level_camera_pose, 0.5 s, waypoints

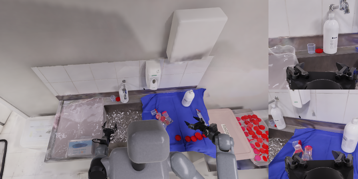R 404 1100 461, -38 58 72, 90 5 44, 85. L -238 1257 510, 9 29 95, 100 0 -10, 89. Camera 1710, -2 83 56, 100 2 0
R601775365462558572590505544085 L440814378509529595600500490089

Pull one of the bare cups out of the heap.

R575778379460563567589508546073
